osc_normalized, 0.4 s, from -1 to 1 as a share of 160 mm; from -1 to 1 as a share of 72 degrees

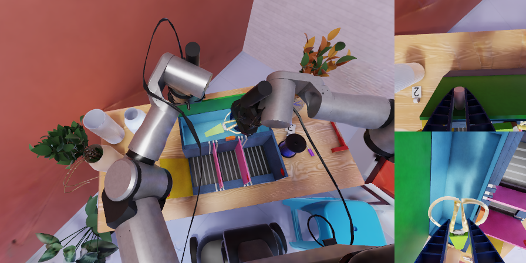R 465 -17 238, 26 15 -95, -94 -19 -29, 29. L 577 136 274, 33 -1 -95, -3 -100 0, 16. Camera 199 138 895, 37 -2 -93, -19 -98 -5

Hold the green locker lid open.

[0.129, 0.189, -0.052, 0.064, 0.029, -0.083, 1.00, 0.000, 0.000, 0.000, 0.000, 0.000, 0.000, 0.81]
